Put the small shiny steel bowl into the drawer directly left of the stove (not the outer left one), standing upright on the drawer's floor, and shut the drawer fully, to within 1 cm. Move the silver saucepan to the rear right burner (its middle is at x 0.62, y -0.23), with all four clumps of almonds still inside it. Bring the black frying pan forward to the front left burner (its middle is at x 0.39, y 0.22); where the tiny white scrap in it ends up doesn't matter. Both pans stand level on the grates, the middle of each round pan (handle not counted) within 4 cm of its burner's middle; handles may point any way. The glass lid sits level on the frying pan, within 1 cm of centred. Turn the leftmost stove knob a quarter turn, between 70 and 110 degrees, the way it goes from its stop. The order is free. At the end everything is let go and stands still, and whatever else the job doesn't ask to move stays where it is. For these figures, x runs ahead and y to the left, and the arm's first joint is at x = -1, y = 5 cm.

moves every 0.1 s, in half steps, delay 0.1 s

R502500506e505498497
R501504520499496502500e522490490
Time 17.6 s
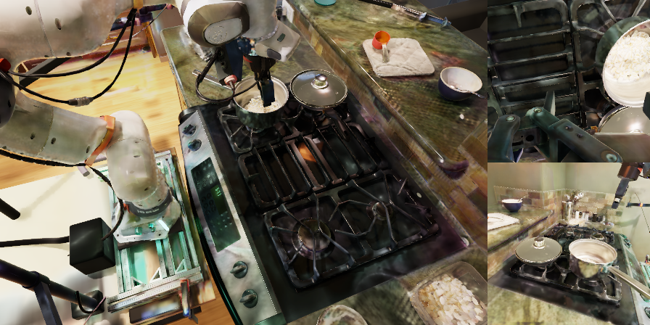C555 R513641402510598514477489597090e393579348

R503510543495492505500e547482481
R503514567492488508500e579470477
R510520593486486510500e610462479
R512526615482484511500e636456491
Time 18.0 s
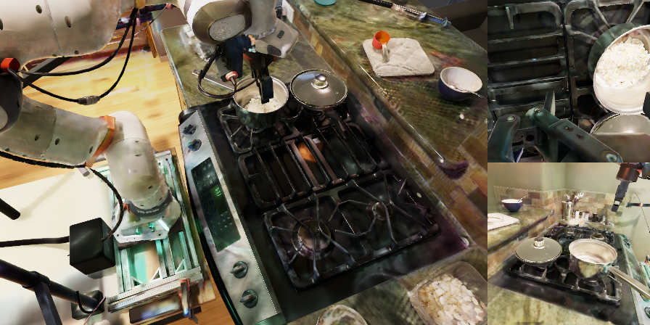C555 R511643408507599512472490596090e398578346

R510536632480482510500e652454511
R506544645475482507500e657458537
R499550651471482501500e651466563
R491554653470482498500e639474585
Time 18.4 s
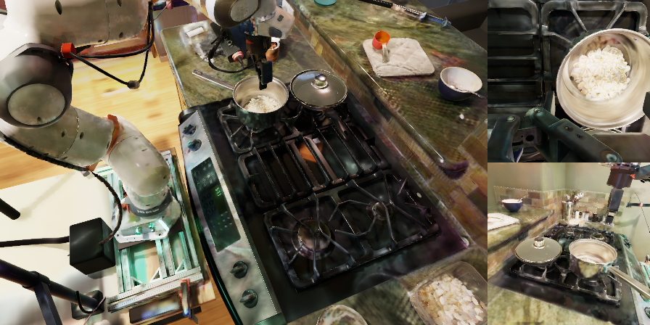C555 R508649427501600503462498593090e416572345

R486554651471482493500e617484599
R483550639474484488500e592492606
R482542621477486485500e568498602
R486532597482490486500e546502587
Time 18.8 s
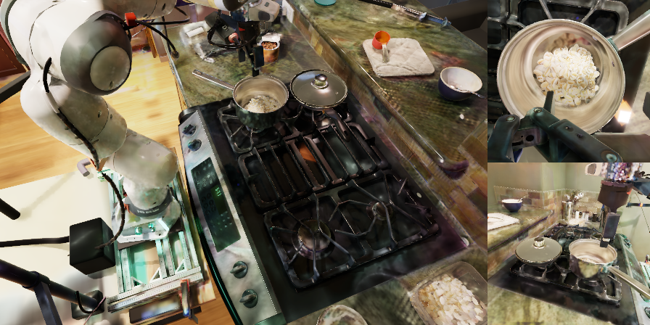C555 R503659448504599489452512587090e432570356

R497518565487494489500e529504563
R508504537494498493500e519502539
R516492514
R518488504
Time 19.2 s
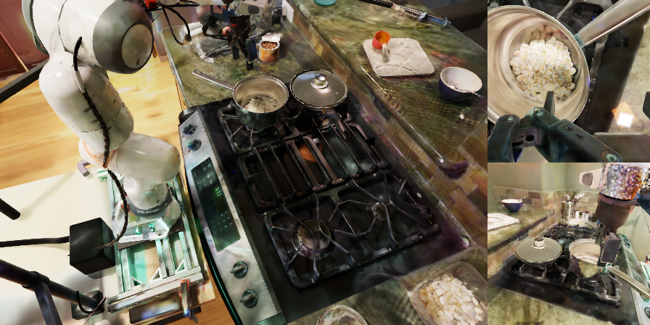C555 R499664459509598483449519584090e437570366

R514486498
R510488499
R508490500
R506492498
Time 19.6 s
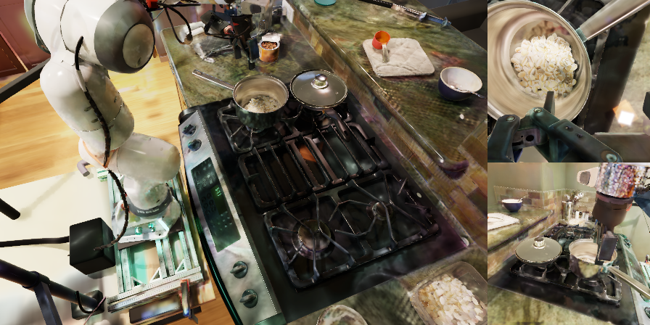C555 R501663459510598483449519584090e438570366

R501494498
R499496498
R499498496
hold
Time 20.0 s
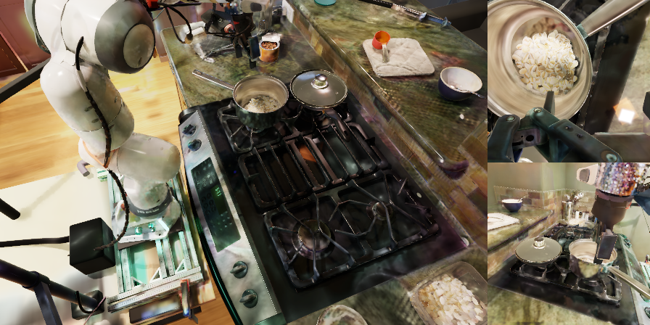C555 R502662459510598483450520584090e438570366

hold
hold
hold
hold
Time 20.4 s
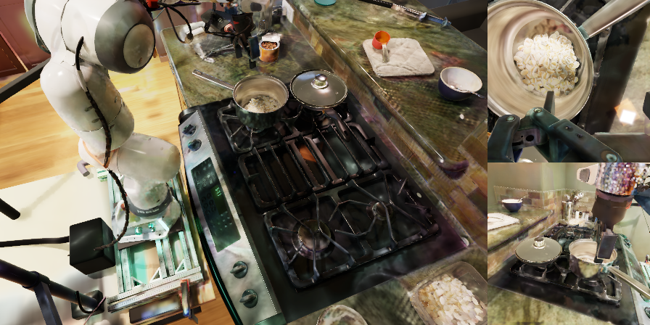C555 R501662459510598483450520584090e438570366

hold
R500508500500500500460
R499516498500500500460
R502536493500502500460
R503556489500502500462
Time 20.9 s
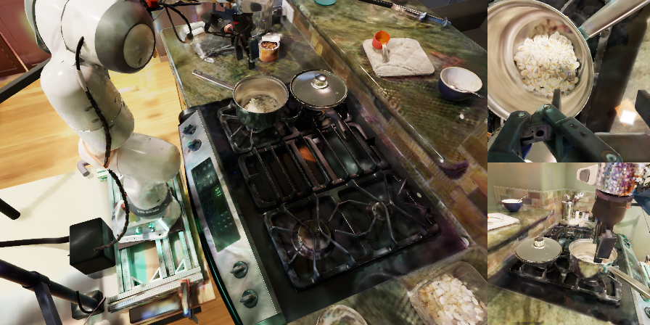C555 R501662459510598482450520584074e438570366

R503568489500500500472
R506572492501500498481
R507572494503500497490
R507570494
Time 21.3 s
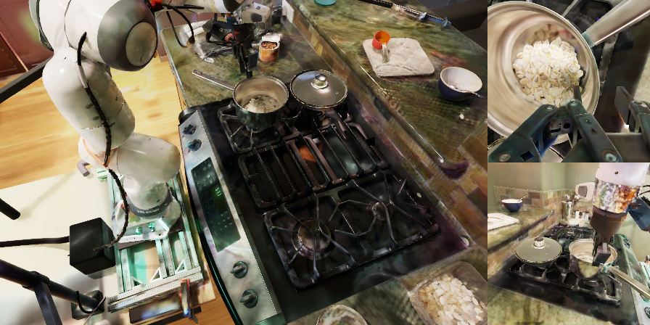C555 R502670456510597480451522584041e439570368

R507558494506500498500
R507548494506500498500
R506530498506500498460
R504520501506498498460
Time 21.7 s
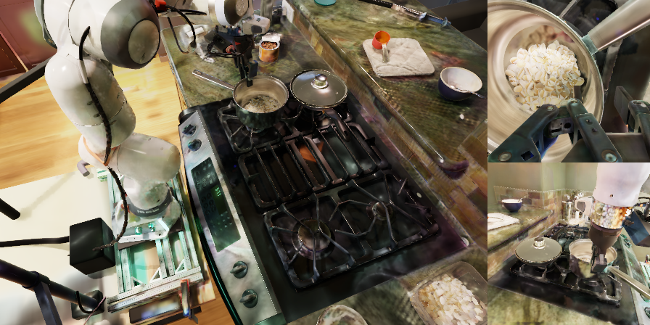C555 R502678455510597479451523584039e439570370

R504512501506498498463
R505510503506498498472
R504510501506498498481
R502510501506500498490
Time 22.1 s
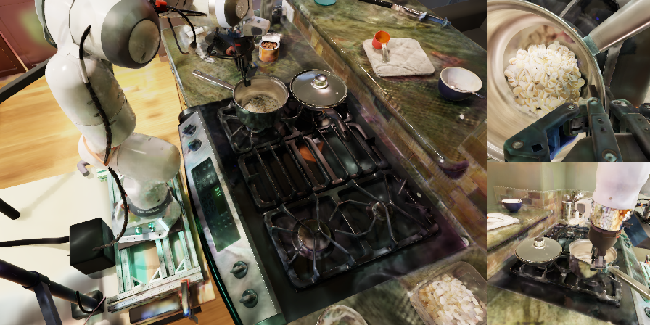C555 R502679455510597480451523584010e440571370

R501510502506500500492
R498510501506500500492
R496510499504500501492
R496510499
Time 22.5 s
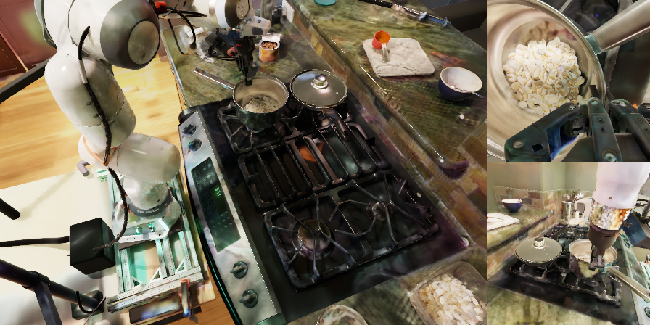C555 R503679456511598481451522584009e439570370

R496510499
R496510499
R496510499
R495500497
R493488498
R491458496
R488426495
R487392489
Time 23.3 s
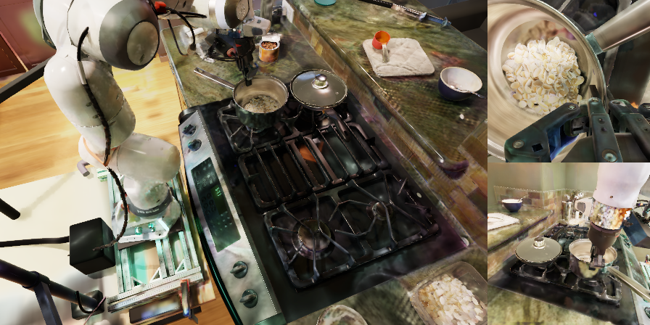C555 R503678456511598482451521585009e439570368

R487362483
R495352472
R502352462
R506378461
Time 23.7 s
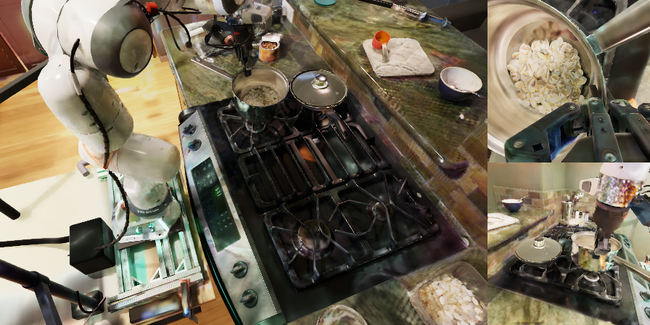C555 R503665454511598483452520585008e437570363

R507404465
R504434474497496503492
R502452483494496502492
R499460490494496502492
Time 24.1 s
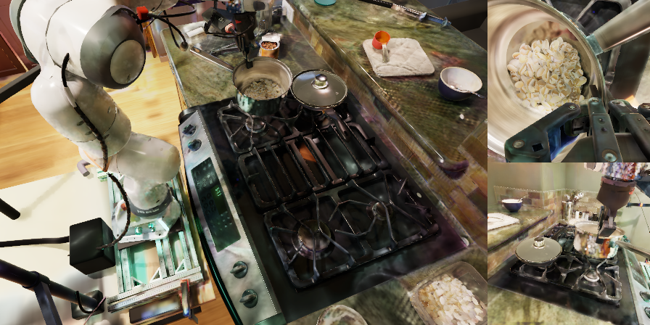C555 R504656450511598485452519586008e436570358

R499462490494496502492
R500462492494496502492
R500462492494496502492
R500466492
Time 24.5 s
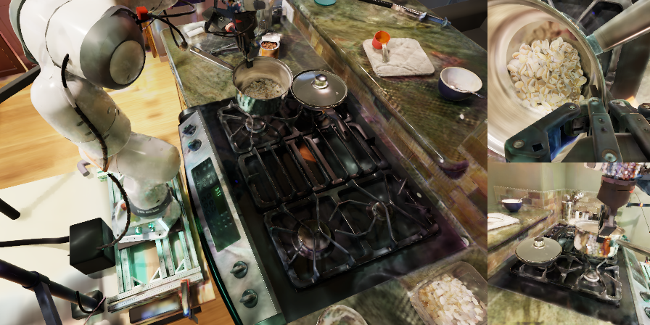C555 R504655450511598484452519586008e436570357

R498476494
R497488495
R497498497
R497502497
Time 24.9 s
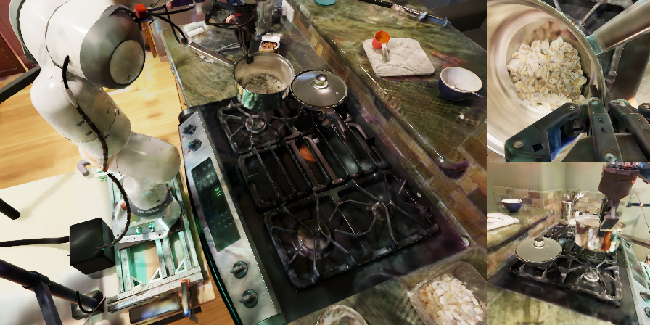C555 R504651449510598483451520585008e436570358

R499504498
R500504500
hold
hold
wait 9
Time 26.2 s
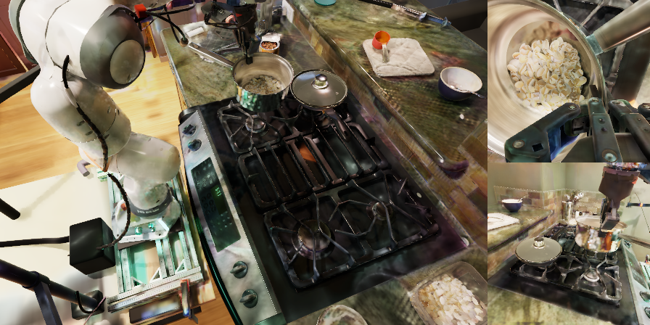C555 R504651449510598482451521584008e436570357

R506500492
R511500480502498499492
R528500449502492499492
R542498423502488499492
R558496385504484499492
R566494360504480499492
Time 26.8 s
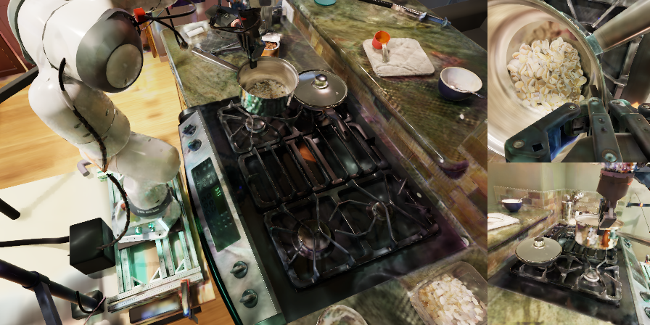C555 R508652443510597480448522583008e435570355

R570494343506478500492
R569494339508476500492
R572496342508472500492
R576498349508470498492
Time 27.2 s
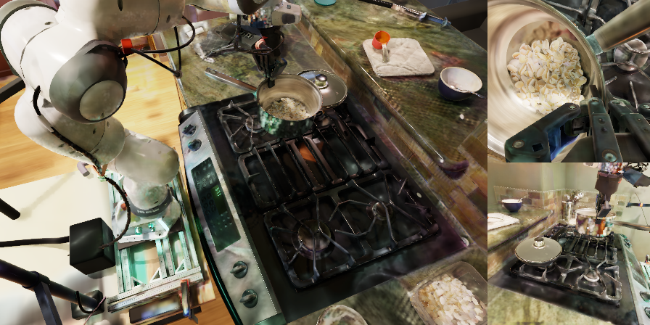C555 R521651419511597480441522577008e432571343

R585502360508470498492
R593502368508468498492
R606504377506466498492
R616504384505466497492
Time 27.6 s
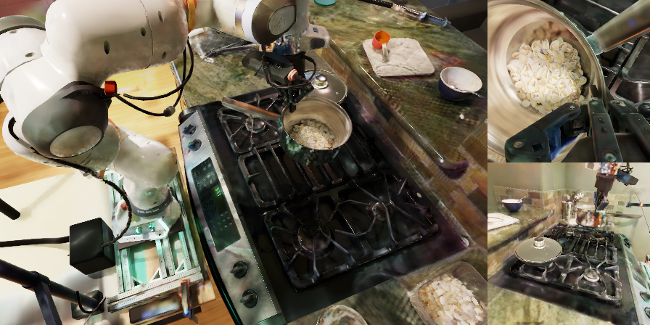C555 R534651395513598484431521569008e429574333

R628500391503466497492
R639496399503464495492
R652494404501464496492
R663494411499464496492
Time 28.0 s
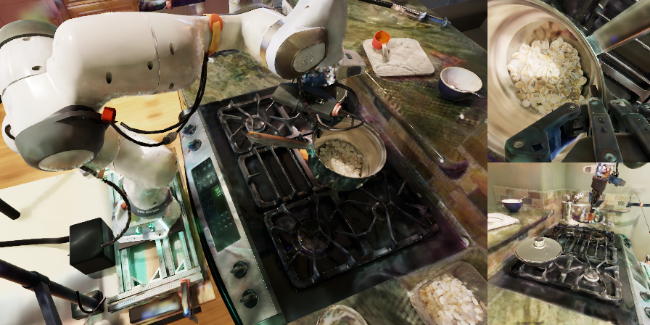C555 R551653375515598489420519557008e433575331

R667494418499464496492
R669492426499466496492
R646512443497472495492
R618522460494480493492
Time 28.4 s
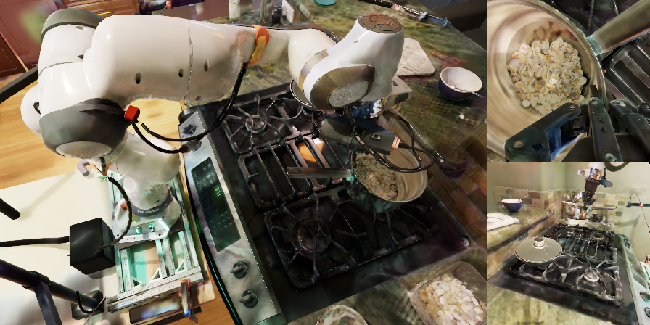C555 R571656359515599495411515543008e443574337

R589516478489486490492
R564528491489492489492
R546542502493496487492
R535548505497498488492
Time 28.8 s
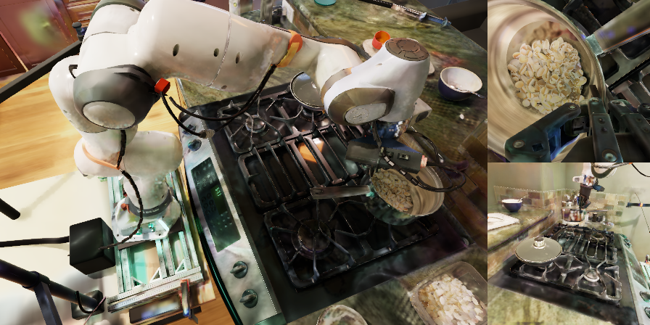C555 R580664354515599493408516535008e453574348

R525552502500500492492
R524548504504502491492
R525542508506502490492
R528538511506504490492
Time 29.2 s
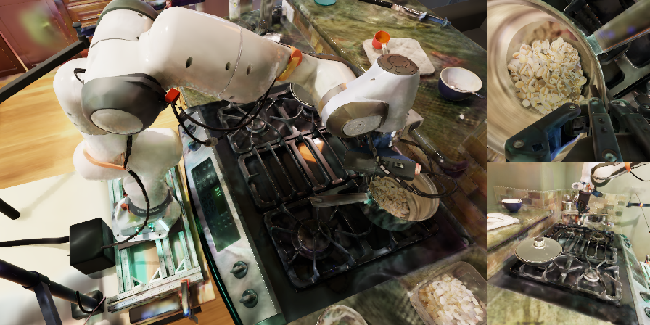C555 R581672354515598491407517533008e456575346

R528536511504504491492
R528530513504504491492
R518534514505504495492
R512530513505504497492
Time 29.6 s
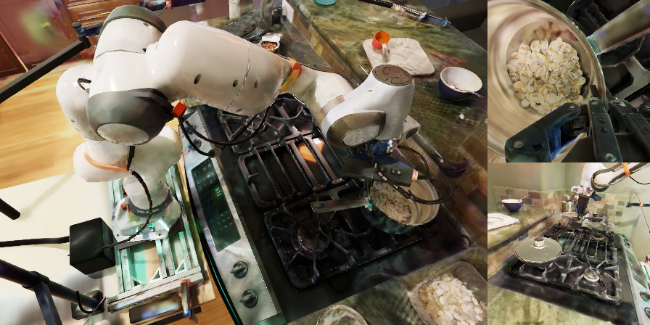C555 R583677353518598491408520533008e458576343

R508528514505502497492
R506524513506502498532
R504522514506502498532
R504520514506504498531
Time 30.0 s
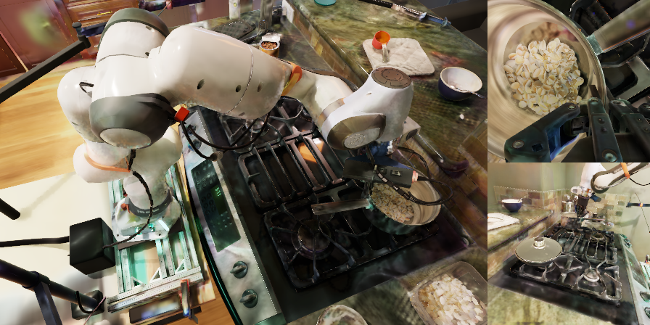C555 R584678353519598491408521533014e459577342

R506518513504504499522
R505514511503502497513
R504510507501502498505
R503504503
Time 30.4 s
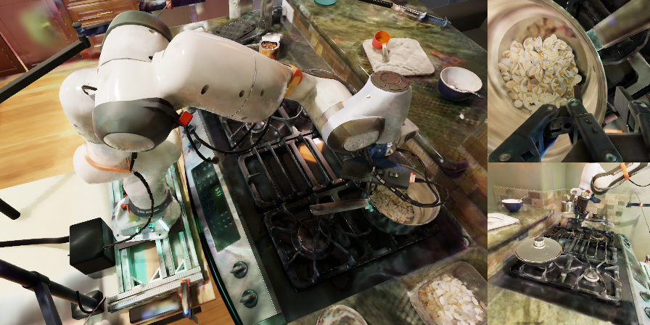C555 R584680355519598493408520534041e460578341

hold
hold
hold
hold
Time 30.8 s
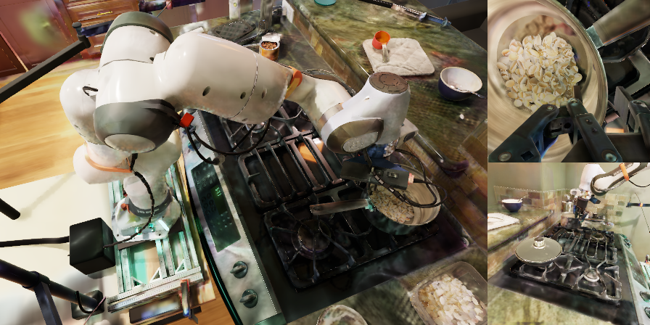C555 R584681355519598493409521535041e460578341

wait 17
R496490501
R494478502
R486444504
R477414508
R468394521503520510520
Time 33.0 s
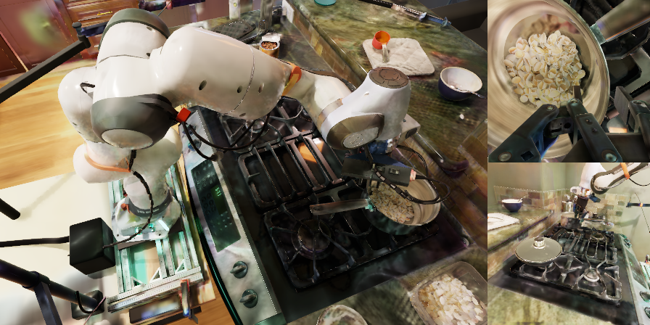C555 R585676356521597493409522536041e458577343

R463388533502540516520
R468416550504562522517
R475450548503560520508
R480476563509578525500
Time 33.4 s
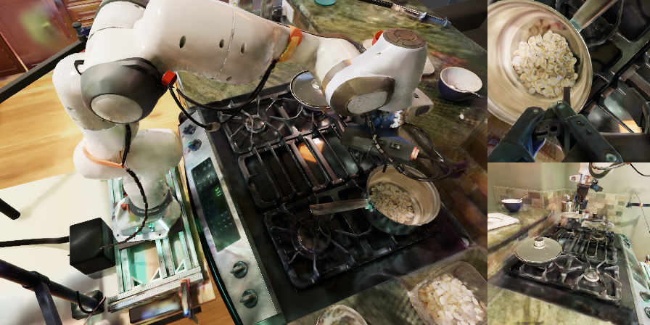C555 R582661360514598490418517554061e455574351

R484492571514596529500
R490498579519612532500
R497502590521620534500
R500504593522624536500
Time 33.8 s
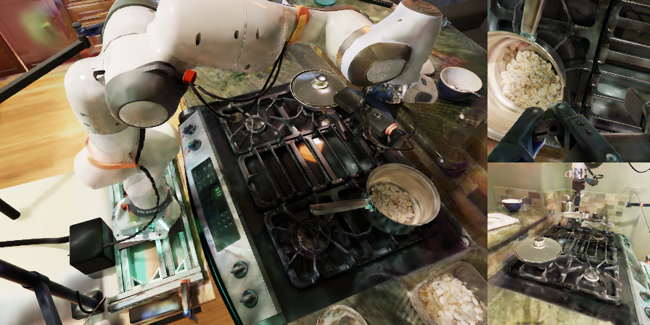C555 R578657370499599490453509588061e461577350

R500510595525624541500
R500514601528622542500
R495524613535620547500
R488532619541618551500
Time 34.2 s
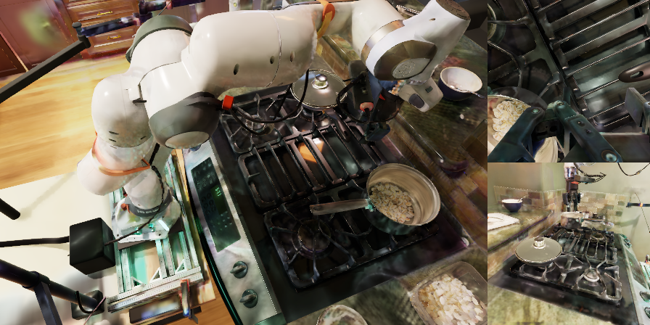C555 R578658384482598506515497599061e473584346

R483542624547616554500
R482548629550614555500
R485552624548608549500
R479554615546604548500
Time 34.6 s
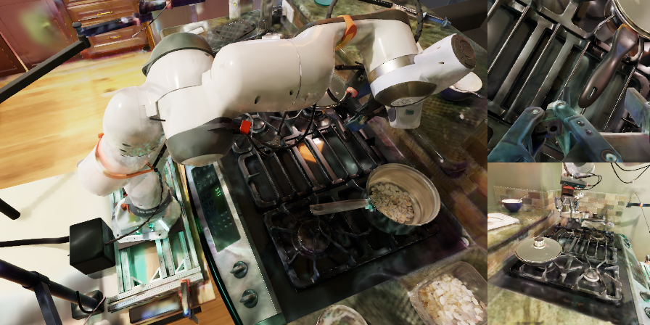C555 R576664402474587541570488570061e479588341

R476546597540588541500
R474536581534576534500
R476524558524554527500
R477516539515540519500
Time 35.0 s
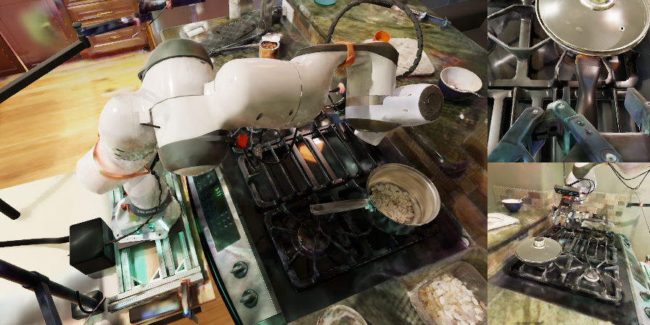C555 R576671417482571568595494531061e477588337

R481506522507524513500
R484498510504514507500
R487494506503508503500
R491492505503506503500
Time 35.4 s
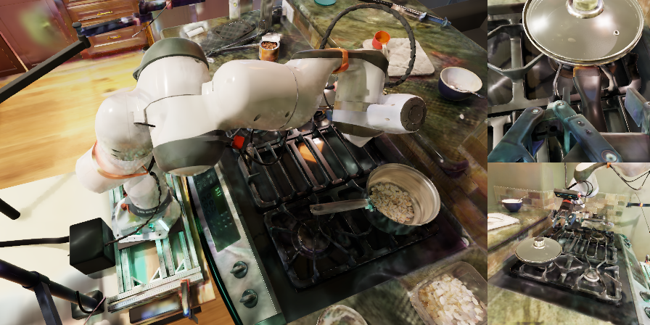C555 R574674420486568572598499520061e475587337

R491492505505506503500
R491494505505506503500
R490496503
R494498500
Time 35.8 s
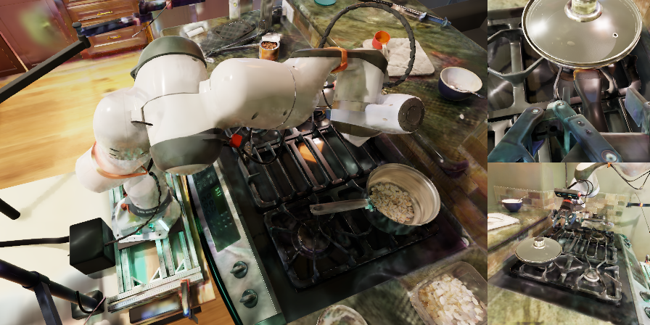C555 R574673420487567573598500518061e475587337

hold
hold
hold
hold
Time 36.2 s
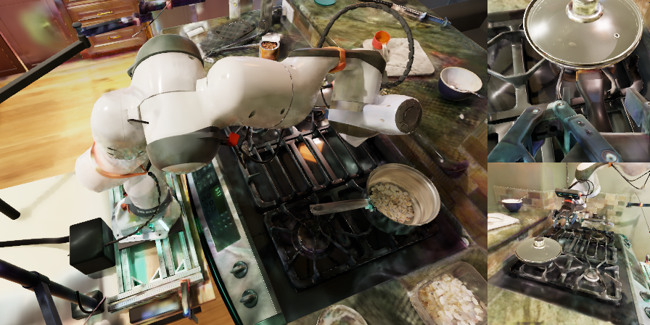C555 R573673420488567573599500516061e474586337

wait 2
R500510506
R499518511500496500500
R495544522
R497564534499492498500
R497576542501492498500
R497580544502492499500
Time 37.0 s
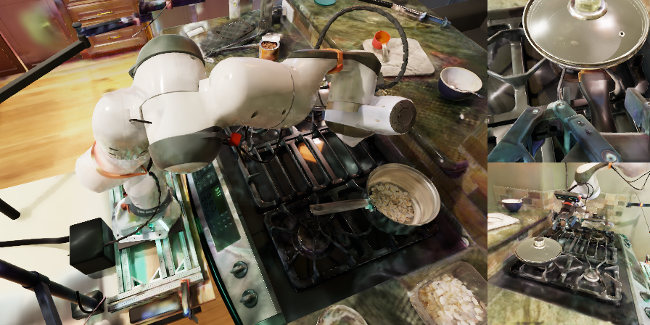C555 R572677423488567573599500517061e475587337

R498572540502492499500
R502564537502492499500
R503556534500494500500
R503552536
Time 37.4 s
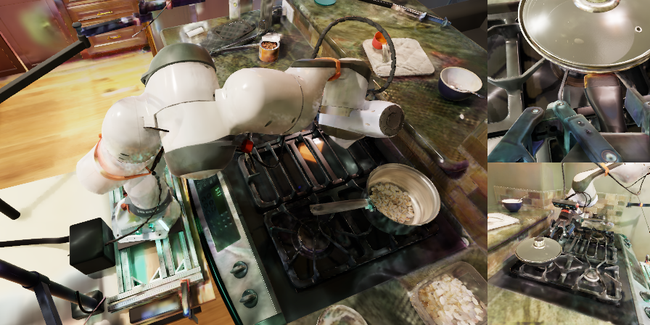C555 R570685429486567573598500518061e479590337

R503546534
R502542531
R503534520
R505526511
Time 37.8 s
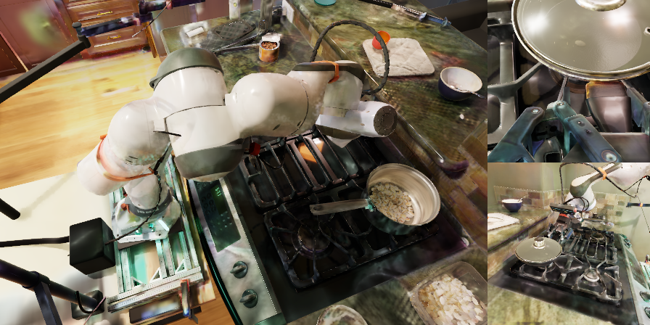C555 R569690433486566573598500519061e482593337

R506522507
R507520504
R507516504500498500460
R505510505500498500460
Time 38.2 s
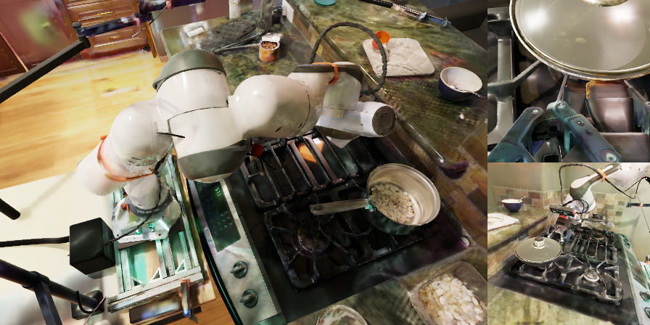C555 R569692434486567573598499520059e483594337

R505506503501498502460
R502504499501500502460
R498504499501500502461
R496504499501500502461
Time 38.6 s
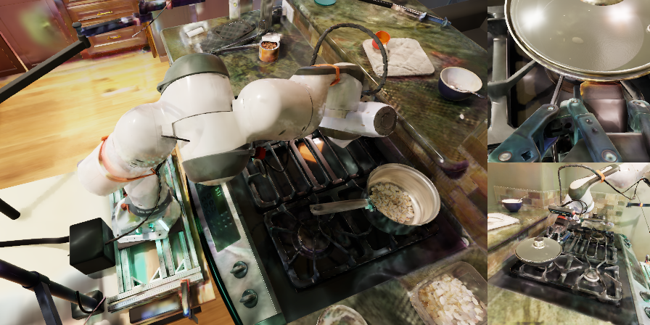C555 R571692435485567573598499521040e485595337

R496504499501500502461
R496504499
R496504499
R496504499
R496504499
R493496498
R491488496
R481468493
R472446489
R463426487
R457404485
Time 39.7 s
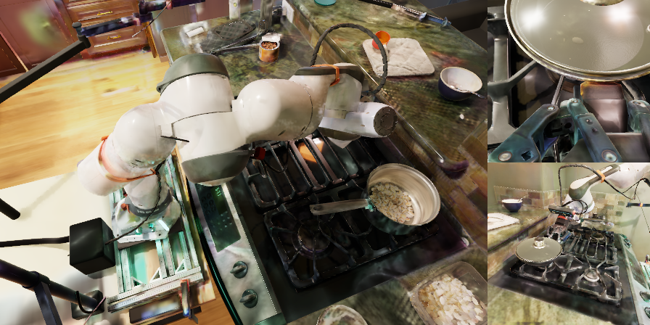C555 R570692434485567573598499520040e484594337

R460402488
R465410493
R471430501
R475446507
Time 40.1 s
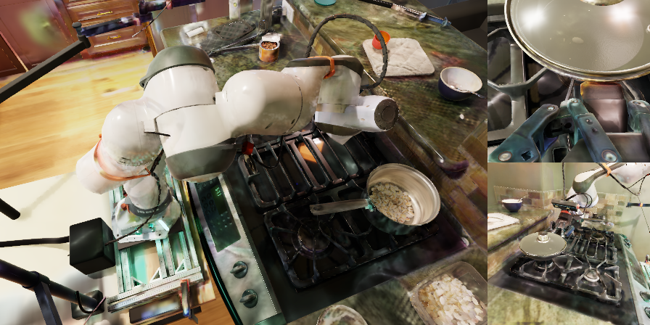C555 R567685431485568572598499521040e479590336

R478454510
R482456511505500503490
R484454510507502502490
R486452510507502502490
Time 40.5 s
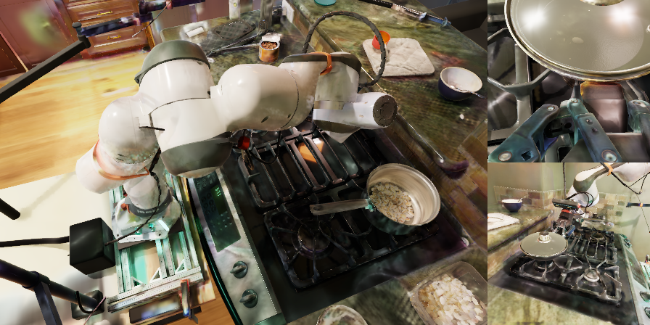C555 R566684431485569571598499521040e477588337

R490458509505502503490
R493472504
R497486503
R499496502
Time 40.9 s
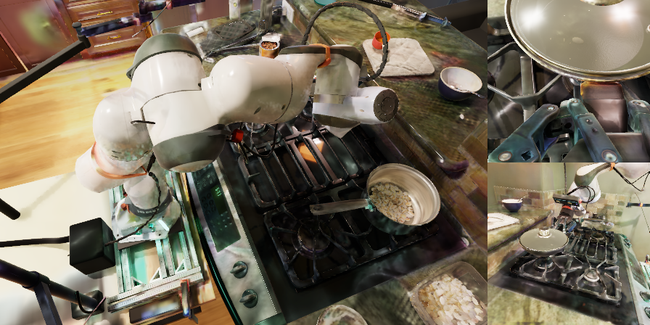C555 R564678432485568572598500521040e474586338

hold
hold
R504502499
R504502501
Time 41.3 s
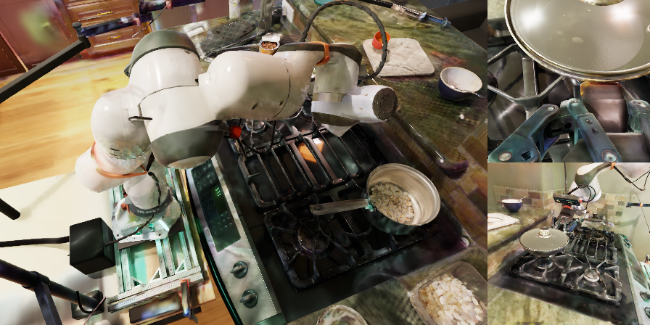C555 R564678432485568572598500520040e473585339

R504500501
R503500503
R503500503
R503500503
R503500503
R505500503
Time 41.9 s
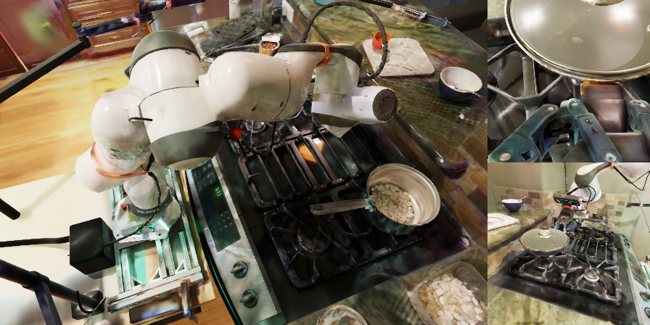C555 R564678432485567572598500520040e473586338

R505500503
R504498501
R504498501
R504498501
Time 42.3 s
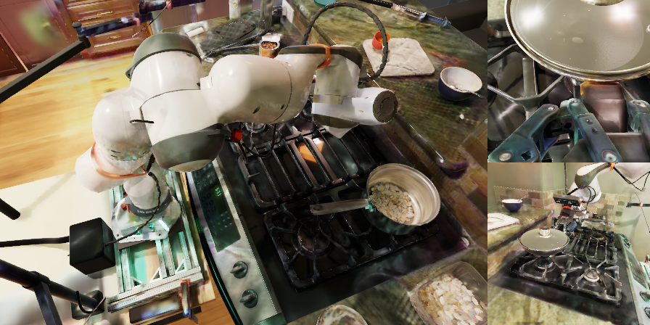C555 R564678432485567573598500521040e474586338

R493500496
R480500493499498498490
R447500479499496498490
R414500465500494500490
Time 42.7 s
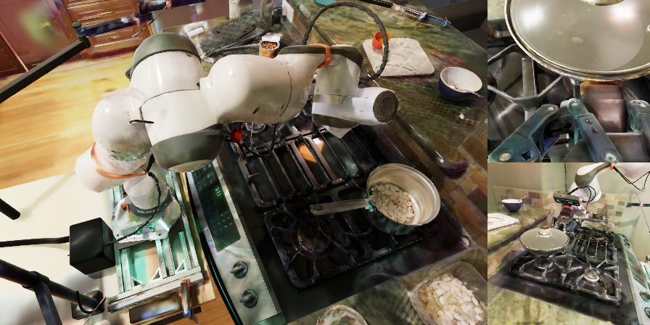C555 R563678432485566573598499521040e473586337

R383504448496494501490
R361510436492492502490
R347520429488492501490
R340532427486492504490
